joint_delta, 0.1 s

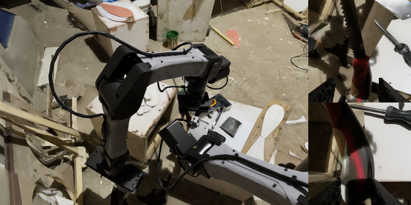R joints 71 86 47 -29 29 61, 182 38 64, 57 14 -81, 9 -99 -11, 32. L joints -29 102 82 -75 4 -59, 265 74 105, -10 -3 -99, 50 -87 -2, 48. Camera -124 4 704, 51 28 -81, 48 -87 0

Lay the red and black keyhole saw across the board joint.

R500500500500500500468 L494495468538512485501
